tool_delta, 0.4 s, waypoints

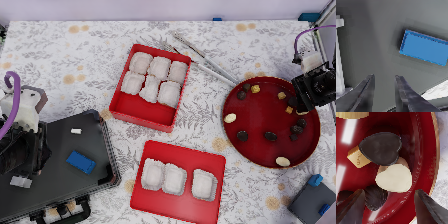R 426 705 281, -9 98 17, 91 1 41, 46. L -260 526 105, 11 85 51, 97 1 -22, 17. Camera 755, 1 94 34, 100 -1 0

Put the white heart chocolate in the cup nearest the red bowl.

R494501521499500506499 L500500500500500500501
